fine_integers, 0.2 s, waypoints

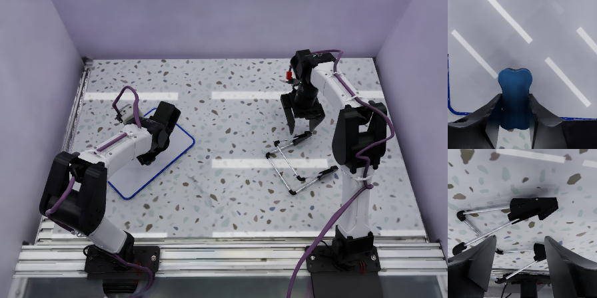R 385 -219 85, 0 1 -100, 15 -99 -1, 62. L 303 267 79, 41 51 -76, 74 -67 -6, 30. Camera -185 28 969, 49 0 -87, 0 -100 0
38452,-21864,8482,-31270,-2340,-22,6152,30254,26698,7879,-24502,-10557,-8777,2952

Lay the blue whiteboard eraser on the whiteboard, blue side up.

38006,-22100,9105,-31167,3932,169,6136,31550,26665,8179,-24788,-11013,-8869,0
